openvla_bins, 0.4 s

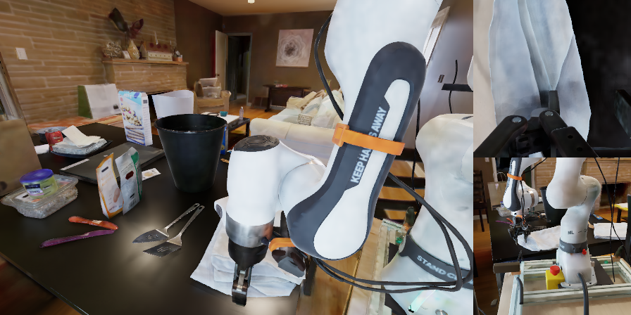R 15 291 460, -4 91 41, -22 39 -89, 51. Camera 480, 4 -91 -41

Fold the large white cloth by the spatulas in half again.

128 128 128 128 128 128 0
